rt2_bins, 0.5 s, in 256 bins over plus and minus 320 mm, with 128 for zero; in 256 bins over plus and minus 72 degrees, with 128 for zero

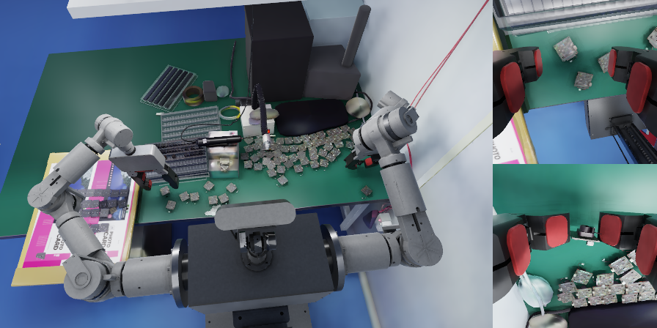R 487 -556 39, 13 1 -99, 1 100 1, 7. L 462 367 93, -1 -14 -99, -16 -98 14, 106. Camera -160 24 1284, 50 -3 -87, -10 -99 -2

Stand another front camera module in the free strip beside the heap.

0 128 128 121 128 128 128 255 128 128 128 128 128 128 0
